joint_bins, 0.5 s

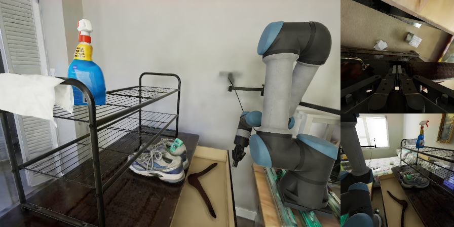R joints -258 -74 142 -131 -78 81, 233 -205 -48, 12 47 -88, -33 85 41, 1. Camera 308 691 447, 33 -91 -26, -94 -35 5

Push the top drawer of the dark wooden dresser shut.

130 142 128 115 130 135 0
